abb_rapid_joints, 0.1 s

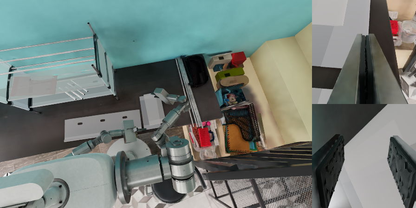R joints 114 -95 -30 -68 21 90 -17, 496 -384 31, 46 55 -70, -45 -53 -72, 35. L joints -85 -112 151 -59 -36 28 57, 229 -254 18, -1 -87 -49, -100 -3 6, 0. Camera 70 -319 1260, 27 -5 -96, -20 -98 0
T_ROB_R: MoveAbsJ [114.3,-94.7,-30.2,-68.0,21.0,89.9,-17.1], vmax, fine, tool0;
T_ROB_R: g_MoveTo 35.4;
T_ROB_L: MoveAbsJ [-85.4,-111.9,150.9,-59.2,-36.4,27.7,56.6], vmax, fine, tool0;
T_ROB_L: g_MoveTo 0.0;

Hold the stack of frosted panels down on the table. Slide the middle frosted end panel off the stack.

T_ROB_R: MoveAbsJ [114.2,-93.7,-30.9,-67.4,21.2,90.0,-17.2], vmax, fine, tool0;
T_ROB_R: g_MoveTo 36.1;
T_ROB_L: MoveAbsJ [-85.3,-112.1,150.8,-59.4,-34.5,28.7,55.1], vmax, fine, tool0;
